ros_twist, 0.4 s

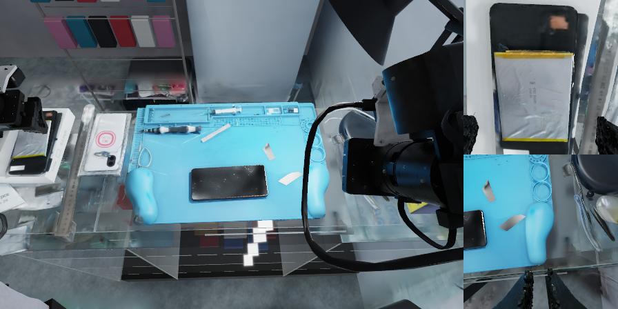R 231 -198 201, 48 -5 -88, -8 -100 1, 13. L 378 405 92, 16 3 -99, 10 -99 -2, 86. Camera 54 -2 561, 48 -3 -87, -3 -100 2

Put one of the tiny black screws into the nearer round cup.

right_twist: {linear: {x: 0.028, y: 0.053, z: -0.092}, angular: {x: 0.02, y: 0.02, z: -0.15}}
right_gripper: {position: 0.012}
left_twist: {linear: {x: -0.015, y: -0.021, z: 0.019}, angular: {x: -0.01, y: -0.01, z: -0.31}}
left_gripper: {position: 0.086}
